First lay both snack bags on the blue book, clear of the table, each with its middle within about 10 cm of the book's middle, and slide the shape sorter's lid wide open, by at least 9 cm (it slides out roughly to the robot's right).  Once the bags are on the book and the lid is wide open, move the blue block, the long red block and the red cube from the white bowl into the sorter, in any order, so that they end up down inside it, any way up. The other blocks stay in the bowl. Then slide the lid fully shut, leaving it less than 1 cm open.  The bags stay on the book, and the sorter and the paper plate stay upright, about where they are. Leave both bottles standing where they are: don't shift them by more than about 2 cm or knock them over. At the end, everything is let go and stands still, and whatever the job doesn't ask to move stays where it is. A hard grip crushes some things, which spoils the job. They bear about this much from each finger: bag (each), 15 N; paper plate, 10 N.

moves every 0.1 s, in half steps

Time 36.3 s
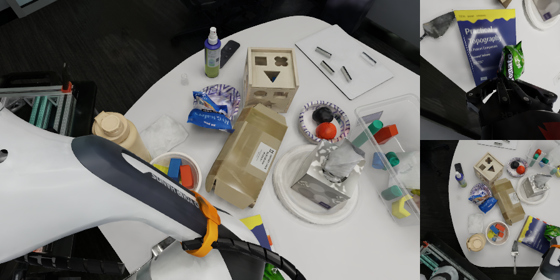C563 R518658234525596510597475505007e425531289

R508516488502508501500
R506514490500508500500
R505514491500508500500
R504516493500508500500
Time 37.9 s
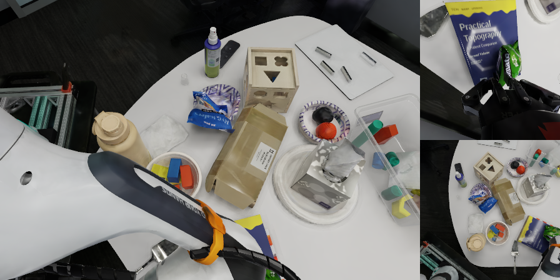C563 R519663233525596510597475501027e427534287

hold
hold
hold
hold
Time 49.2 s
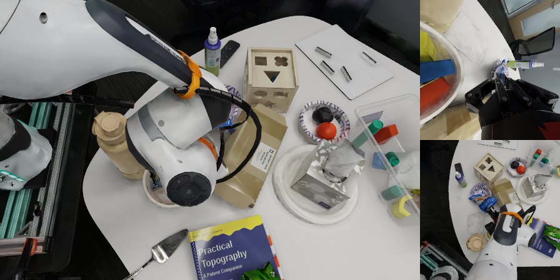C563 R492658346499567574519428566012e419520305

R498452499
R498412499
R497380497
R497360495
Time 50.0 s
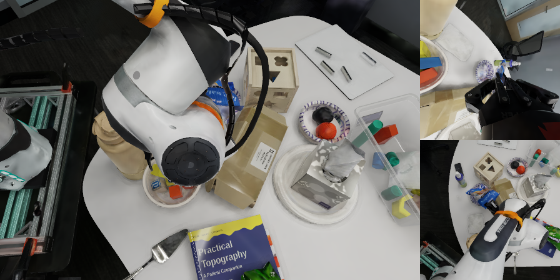C563 R494630347499567574517427566012e404510315

R481474494
R483492496
R485500495
R488498495
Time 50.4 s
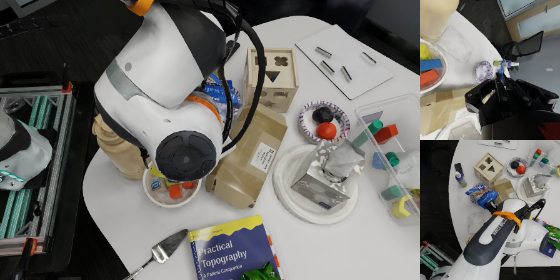C563 R493629346498568574518428567012e402509316

R491496495
R495494496
R498494499
R499496502
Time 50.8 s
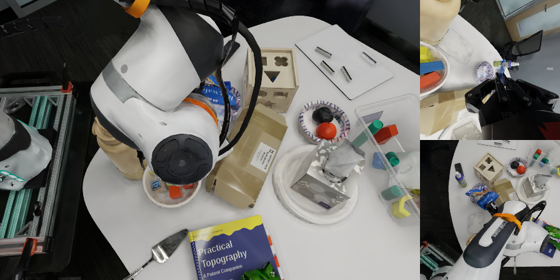C563 R492628346498567574520428566012e401509316

hold
hold
hold
hold
R503500503
R503500503
R503500503
R503500503
R503500503
R503500503
R503500503
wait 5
R504504480498508496500
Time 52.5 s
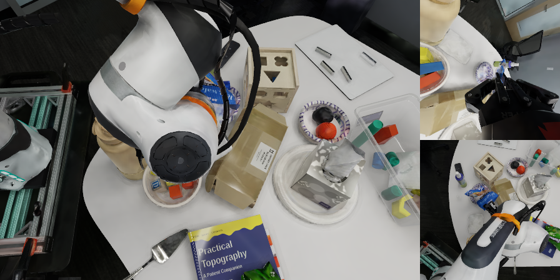C563 R492628346499568574520428566012e400509317

R506508460498516493500
R503514429496528489500
R497518405495536485500
R492516411495530485500
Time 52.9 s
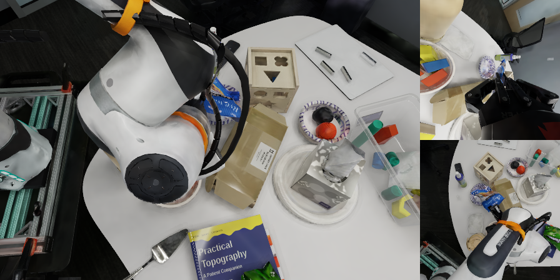C563 R494629338511567573526427563012e399508316

R489516409493530483500
R490516407492532482500
R490512423490528484500
R487514417490530484500
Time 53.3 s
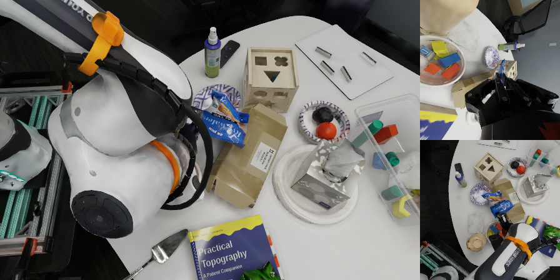C563 R495631326527567569532426560012e396507317

R488514410490534484500
R487512423492528485500
R485514416492530485500
R486516409490532484500
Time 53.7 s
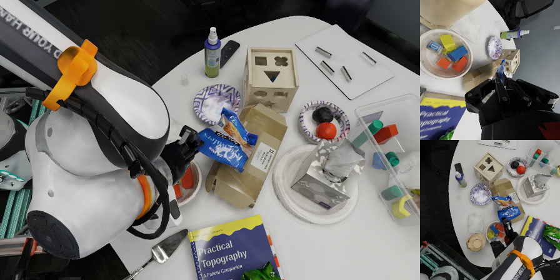C563 R495633315542566562536425555012e394507317

R488514421490528487500
R485516416489530485500
R488516410489532485500
R487514423490526487500
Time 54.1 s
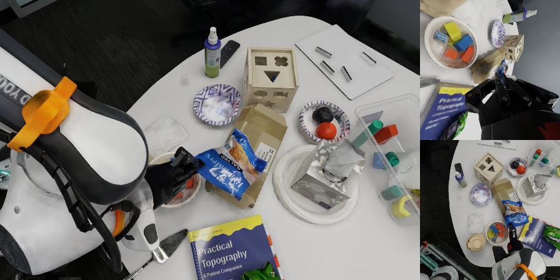C563 R496635304556564552540423550012e393507316

R485518416490528487500
R486522409490532487500
R487522420489528488500
R487534417491528489500
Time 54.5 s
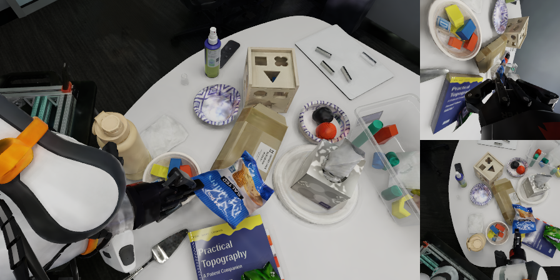C563 R496636293568560541543421545012e393507314

R489544411491530489500
R490546420492526491500
R487560420491526492500
R489566424491522492500
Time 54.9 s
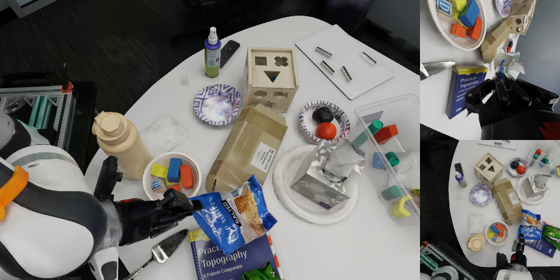C563 R495640283577556529544419539012e395508310

R492562435491518495500
R496564446493514496500
R498560456494508498500
R499556465494506498500
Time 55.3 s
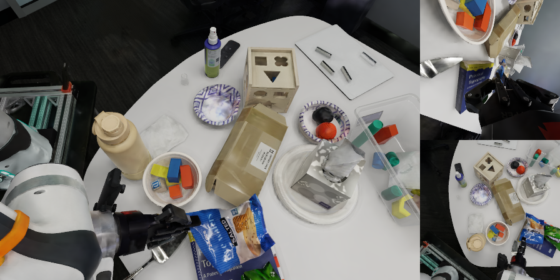C563 R495647277580555522546419537012e400510304

R499550470494504498500
R498542475494502498500
R497536479
R497532482
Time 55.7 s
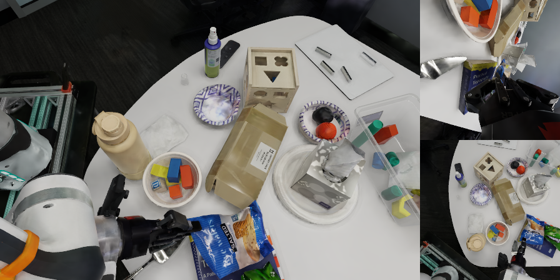C563 R495651275581555520546419536012e403513300

R496532483
R495532485
R495534485
R493530486
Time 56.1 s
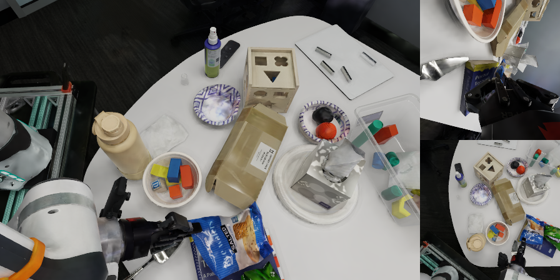C563 R495654275581555520546419536012e404514298

R495524488
R495518488496500499524
R495514488496500499524
R493512486496500499522
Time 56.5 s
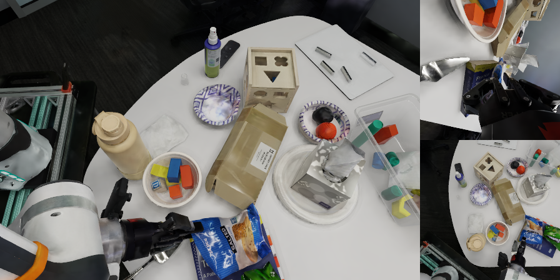C563 R495655275581555520546419536022e405515298

R492514488494500500513
R494512489497500500505
R495510493
R498506496
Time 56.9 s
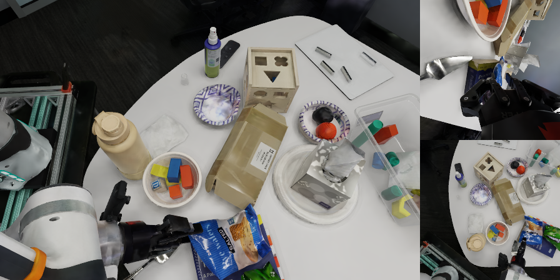C563 R494656273581555519546419537036e406515296

hold
hold
hold
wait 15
R480486499496498507500
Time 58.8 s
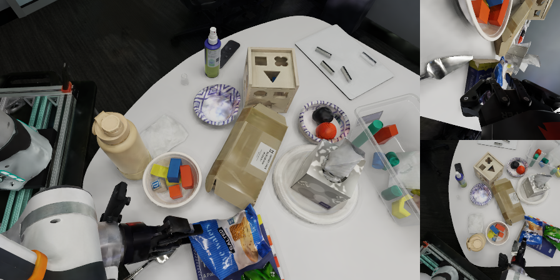C563 R494657273581555519546419538036e406516296

R463476494495498515500
R447446488492498528500
R439420485489498538500
R459388502483498544500
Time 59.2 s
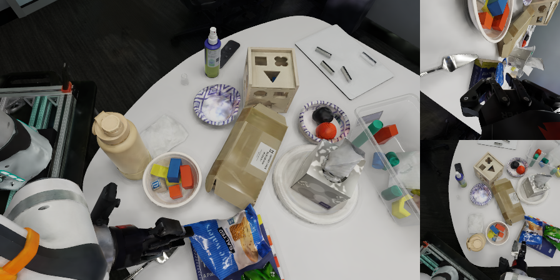C563 R489654271574564521552425541036e402512301

R480372523482500545500
R494396532484502534500
R506426555488502526464
R509460566490504523464
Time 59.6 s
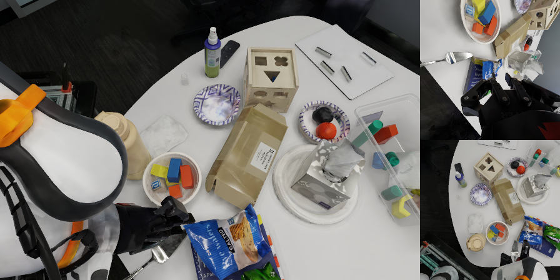C563 R490637275561578517564440548033e390506318

R514482576493504523467
R514492560494504519476
R520496562494502516485
R525498563494502513494
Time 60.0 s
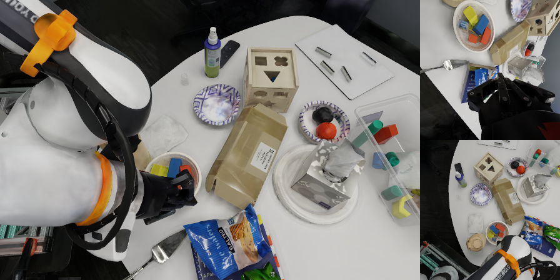C563 R493634287551584516569448550000e387505323

R530498573494504513500
R527498560494504510500
R532500564495504509500
R535500567497502510500
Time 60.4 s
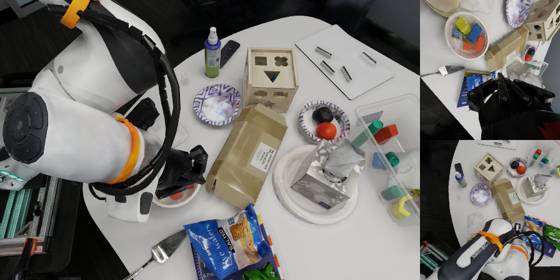C563 R497634296547587514572453552000e388505325

R540502574495502512500
R537502561496504507500
R543504563496504507500
R548506567498504509500
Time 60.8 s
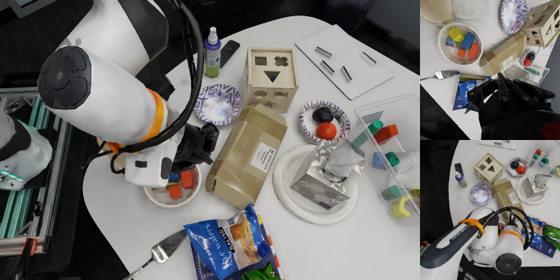C563 R501633308541591511574460554000e389506327

R554508575498502511500
R549508563501504508500
R549510566502504507500
R552510568501504508500
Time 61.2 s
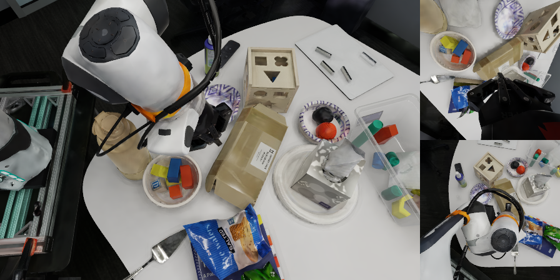C563 R506633319536593509576465555000e392506327

R557508578501502508500
R550508567502502507500
R551508570505502510500
R550508574504502511500
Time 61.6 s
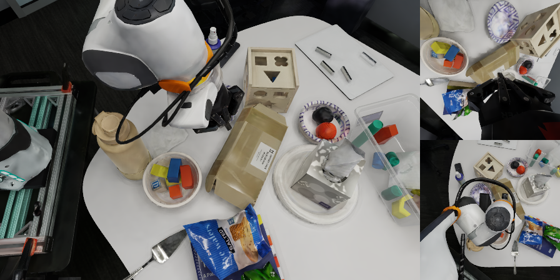C563 R511633328533594507577469556000e395507325

R554508584504502514500
R547506575505502512500
R550508577504502514500
R551508578504502514500
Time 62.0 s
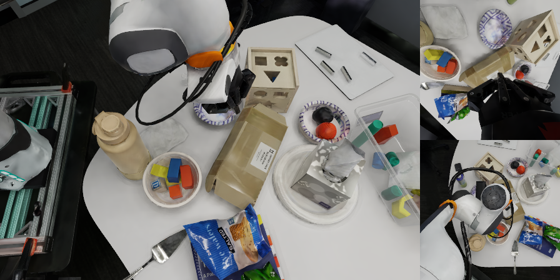C563 R517633340528596506578474557000e402509323

R555508587501502514500
R549510571502502513500
R551512573501502514500
R552512574501500514500
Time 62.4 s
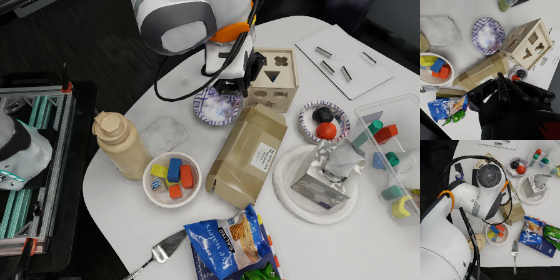C563 R522632351523597505579479557000e409512322

R556512582500500516500
R549512571501502514500
R551512576501502514500
R553514577501502514500
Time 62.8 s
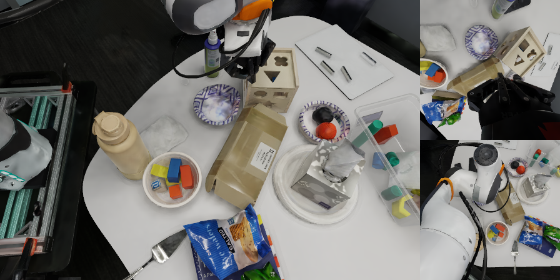C563 R527632360518598504580483558000e416515322

R557514584500500516500
R549514571500502513500
R552518574500502513500
R554522578498502514500
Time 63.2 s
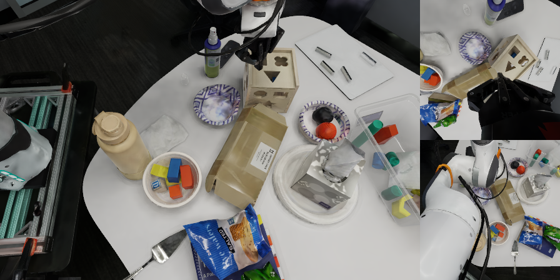C563 R533632372513599502580488558000e425521325

R556522585500500516500
R558530592500500516500
R559540593500500516500
R556542580498502514500
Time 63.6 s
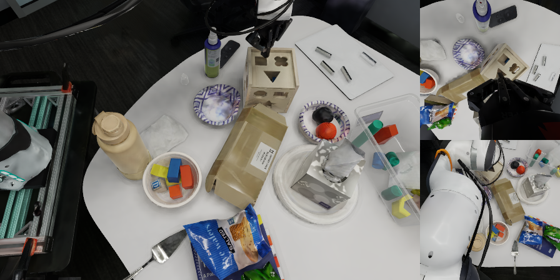C563 R538634384507600501580494559000e434529329

R552556571498502514500
R549562563498502511500
R541558551499502510500
R534558540501502508500
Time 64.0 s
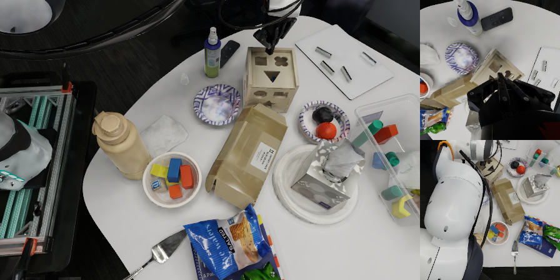C563 R543641392502600500580498560000e442539334

R528552529500502506500
R521548521
R517542517
R513530516
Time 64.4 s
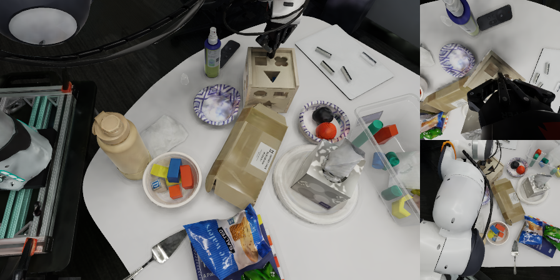C563 R545647394501600500580499560000e445545336

R510526513
R509526511
R508528509
R508530509
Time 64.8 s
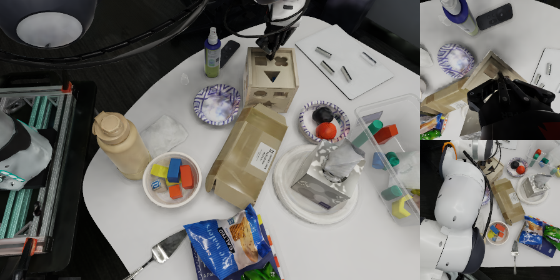C563 R545649395500600500580500560000e446546337

R509532511
R511528512
R511522512
R511522512
R511522512
R511522512
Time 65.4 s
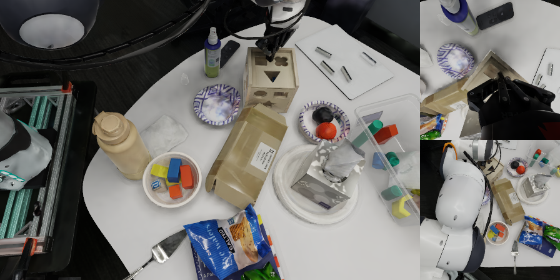C563 R545650395500600500580500560000e446547337

R509522511
R508522509
R505522510
R505522510
R497522497
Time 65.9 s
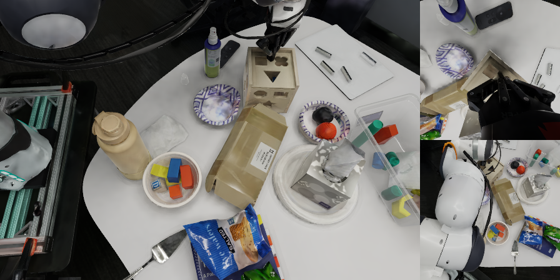C563 R546650395501600499580500559000e446547338

R486522483
R478522468
R470522453
R468522436
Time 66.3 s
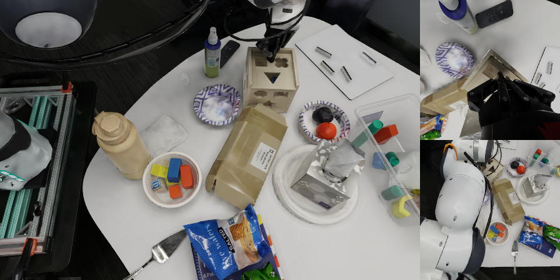C563 R546650393502600500581499559000e446546336

R467522424
R467522422
R467522422500498506500
R467522424500496506500
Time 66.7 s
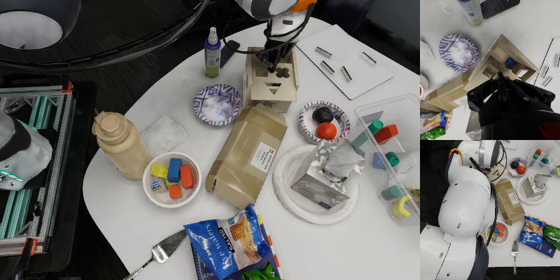C563 R545650383502600499582499557000e444542332

R468522427502496507500
R468520446503496505500
R470520453503496505500
R470520458503496505500
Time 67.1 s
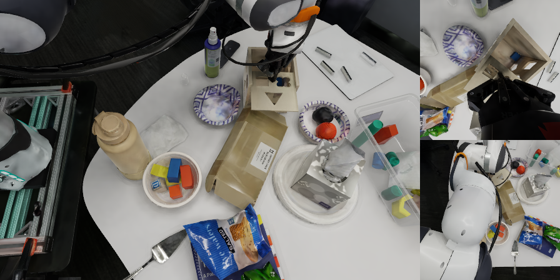C563 R545650376502600499582499557000e443540329

R470520461503496505500
R470520464503496505500
R470520474503496505500
R470520477503496505500
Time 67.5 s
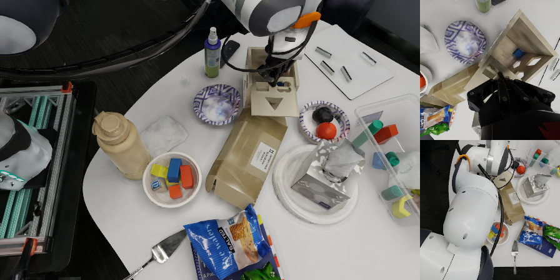C563 R545650372502600499582499557000e442539327

R470520477503496505500
R470520474503496505500
R469520471503496505500
R470520474503496505500
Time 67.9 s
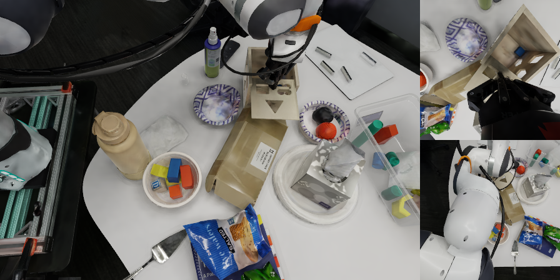C563 R545650369502600498582499557000e442538326

R470520480503496505500
R471520488503496505500
R471520491503496505500
R471520494503496505500
R471520494503496505500
R471520494503496505500
R471520494503496505500
R471520494503496505500
R468498491503496505500
R468474488505496507500
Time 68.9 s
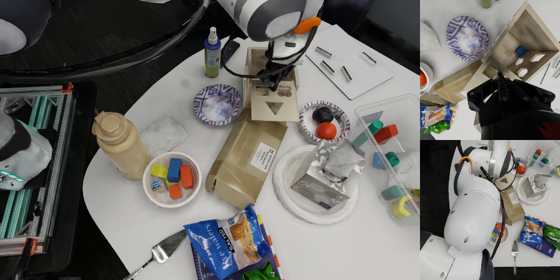C563 R544650368502600499582499557000e441537325

R448450463508500507540
R429424436509506508540
R414430416510510506540
R404448409510510506531
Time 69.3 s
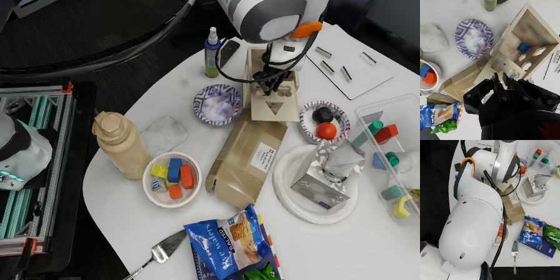C563 R540644360500600502585499553024e436531322

R397472414510510506523
R413488441509506505514
R415498445510506503506
R417502447510506503500
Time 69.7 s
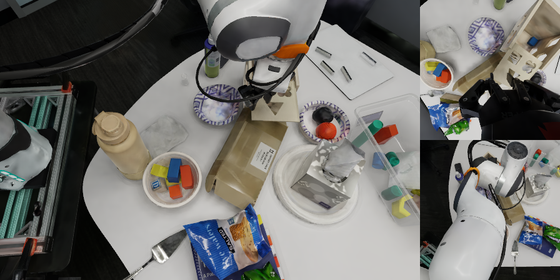C563 R531643349498600506588499547042e428524317

R413502438511508502500
R427498447509506502500
R425498443509508502500
R422498443509508502500
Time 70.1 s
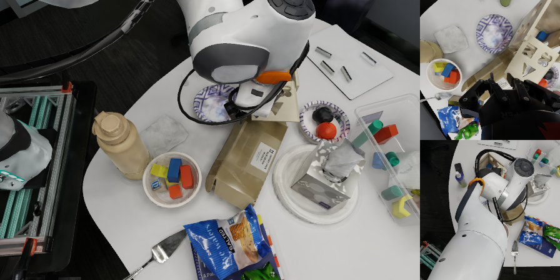C563 R523645340497599510591499542042e423520315

R417500437510510501500
R428498449508506499500
R426498445508508499500
R425500443510508501500
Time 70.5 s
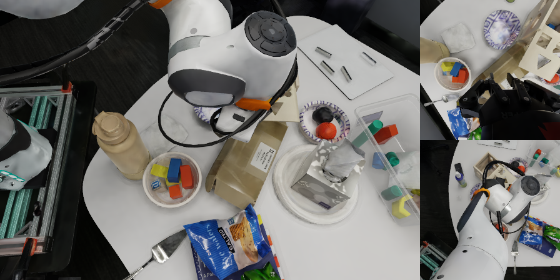C563 R516646330496599514593498536042e418517313

R419502438510510501500
R431500448507508501500
R429502444507508501500
R428504443507508501500
